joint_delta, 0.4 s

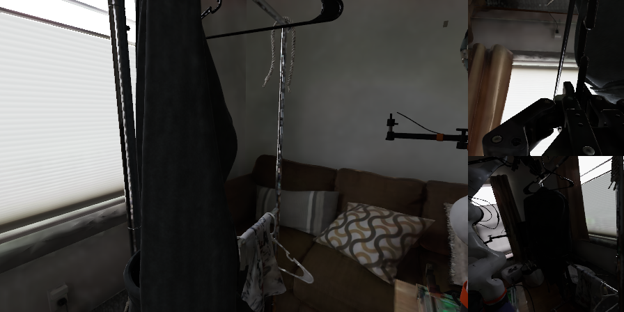R joints -43 -25 29 -73 23 89 -9, 462 81 1124, 62 5 -78, -7 100 1, 7. Camera 192 588 838, 59 -79 -19, -80 -60 0

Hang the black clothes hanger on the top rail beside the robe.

R454621637588409536554493
